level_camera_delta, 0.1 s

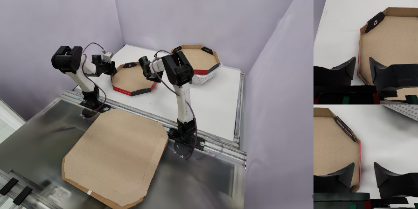R 1 673 846, 33 60 73, 92 -2 -39, 56. L -328 683 962, 36 39 85, 92 -1 -39, 41. Camera 735, 0 74 67, 100 0 0

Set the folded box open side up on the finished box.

R482526499500504500489 L493514515499503500499
